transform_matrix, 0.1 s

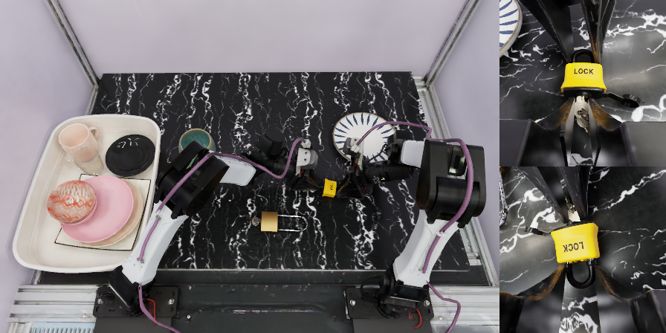R 312 -227 24, 11 84 -54, 92 -30 -27, 32. L 325 -161 29, -17 -95 -25, -98 18 -2, 18. Camera -176 11 962, 51 2 -86, 1 -100 -2
right matrix: 0.383 0.917 0.113 0.312 0.462 -0.296 0.836 -0.227 0.799 -0.268 -0.537 0.024; gripper: 0.032
left matrix: -0.068 -0.983 -0.170 0.325 -0.246 0.181 -0.952 -0.161 0.967 -0.023 -0.254 0.029; gripper: 0.018

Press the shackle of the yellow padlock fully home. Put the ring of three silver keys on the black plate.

right matrix: 0.395 0.913 0.104 0.315 0.463 -0.296 0.836 -0.212 0.794 -0.282 -0.539 0.025; gripper: 0.000
left matrix: -0.076 -0.981 -0.178 0.326 -0.243 0.191 -0.951 -0.162 0.967 -0.029 -0.253 0.029; gripper: 0.000
